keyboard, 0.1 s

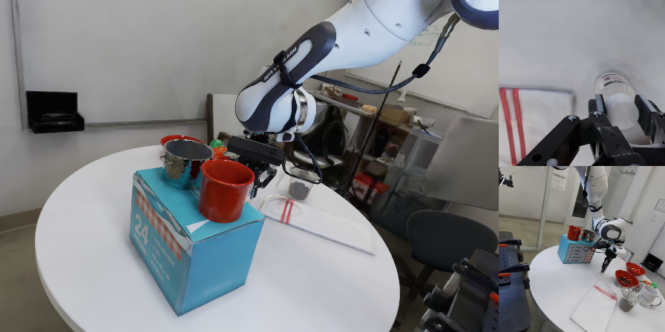R 85 405 720, 0 100 -1, -97 0 25, 34. Camera 464, 10 41 91, 97 -23 0

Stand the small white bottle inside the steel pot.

> r9 w1 x34
